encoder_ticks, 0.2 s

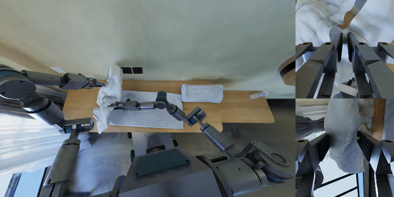R joints 141 -99 -128 -79 58 59 71, 421 244 264, 24 90 -36, -21 -31 -93, 46. L joints -152 -86 106 -95 -44 126 -54, 564 268 344, 28 -36 -89, 14 -91 40, 9. Camera 246 20 874, 28 -6 -96, -21 -98 0
3657,927,589,1147,2712,2725,2856,46,316,1067,3248,962,1551,3483,1436,9

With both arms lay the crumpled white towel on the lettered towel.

3710,934,634,1127,2769,2815,2877,0,244,1039,3248,1006,1541,3524,1371,0
